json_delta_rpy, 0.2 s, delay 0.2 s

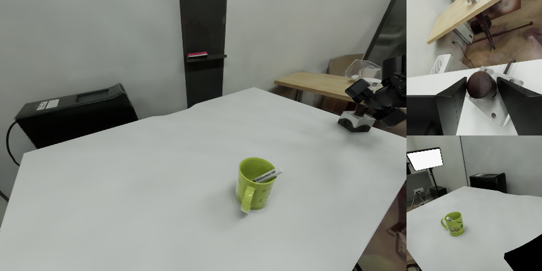R 445 -473 91, 41 -69 -59, -87 -10 -48, 41. Camera 286 378 381, 69 -45 -56, -55 -83 -2

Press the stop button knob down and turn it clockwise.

{"arm": {"position": {"x": 0.2, "y": -0.7, "z": 1.3}, "rotation": {"roll": 3.0, "pitch": 0.1, "yaw": -6.7}, "grip": 0.35}}
